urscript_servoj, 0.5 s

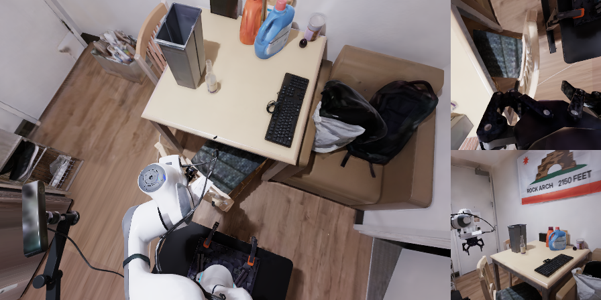R joints 35 -22 2 -150 -5 132 -34, 341 235 231, 9 -3 -100, -95 30 -9, 88. Camera 291 45 1064, 28 10 -96, 31 -95 -1
servoj([0.6051, -0.3772, 0.0344, -2.6247, -0.0843, 2.2987, -0.5879])
rq_move(0)

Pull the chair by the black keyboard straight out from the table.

halt
